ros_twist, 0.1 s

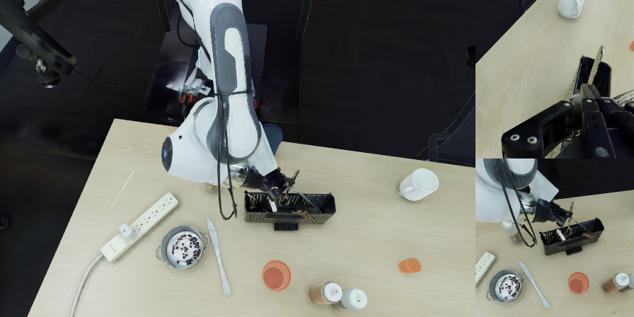R 510 266 197, -17 80 -58, 93 32 17, 2. Camera 817 164 893, -46 -5 -89, -11 99 0

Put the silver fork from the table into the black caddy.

twist: {linear: {x: 0.006, y: -0.009, z: -0.060}, angular: {x: 0.00, y: 0.00, z: 0.00}}
gripper: {position: 0.000}
